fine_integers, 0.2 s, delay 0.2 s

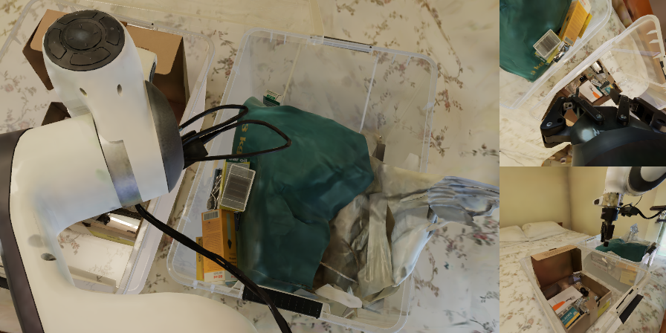R 468 378 277, 3 14 -99, -74 67 7, 75. Camera 267 132 958, 32 8 -94, 25 -97 0
46839,37768,27715,-12389,27919,1788,7508

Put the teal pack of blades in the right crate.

47421,51479,23379,-18399,25260,3116,8780
